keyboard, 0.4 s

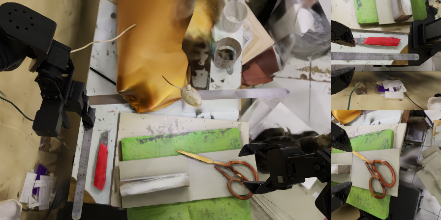R 197 868 48, -47 88 1, 14 8 -99, 61. L -231 877 158, -3 93 -35, -100 0 9, 42. Camera 1001, 0 97 23, 100 0 0

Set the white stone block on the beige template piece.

-
